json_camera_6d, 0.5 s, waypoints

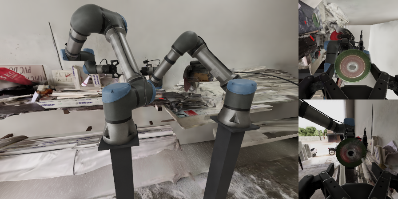R -181 -241 931, -100 3 -9, -10 -29 95, 87. L -215 -258 919, 100 -3 9, -1 -96 -29, 85. Camera 312, -1 -96 -29
{"right": {"position": [-0.181, -0.241, 0.931], "rotation": [-0.005, -0.957, -0.289, -0.098, -0.287, 0.953], "gripper": 0.087}, "left": {"position": [-0.215, -0.258, 0.919], "rotation": [-0.098, -0.289, 0.952, -0.005, -0.957, -0.291], "gripper": 0.085}}

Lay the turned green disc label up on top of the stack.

{"right": {"position": [-0.217, -0.243, 0.925], "rotation": [-0.008, -0.958, -0.287, -0.099, -0.285, 0.954], "gripper": 0.087}, "left": {"position": [-0.215, -0.258, 0.919], "rotation": [-0.101, -0.288, 0.952, -0.007, -0.957, -0.290], "gripper": 0.075}}
